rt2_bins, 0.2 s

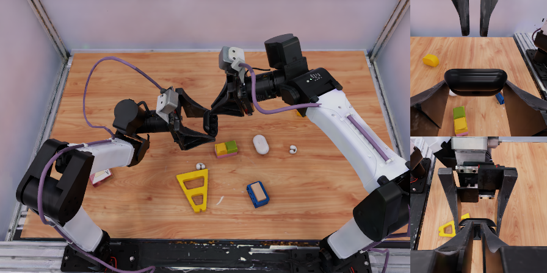R 285 0 312, -2 95 -32, 100 3 1, 12. L 284 12 235, 0 -99 13, -100 0 1, 68. Camera -160 -5 943, 50 3 -86, 2 -100 -3

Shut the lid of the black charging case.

0 128 143 129 119 129 128 224 128 128 128 128 128 128 179
